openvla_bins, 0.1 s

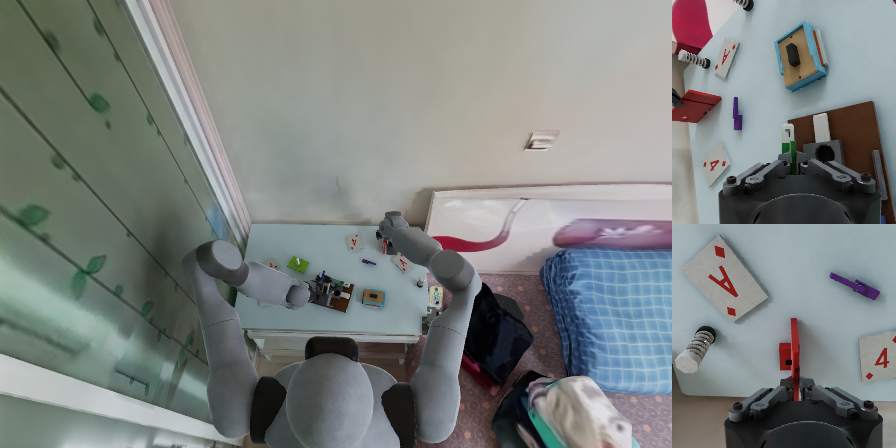R 209 59 1561, 0 15 99, -100 4 -1, 8. L 8 246 1437, 48 6 87, -28 96 9, 6. Camera 1396, -2 -56 -83

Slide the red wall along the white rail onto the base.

128 128 128 128 128 128 0 128 127 128 124 126 126 0
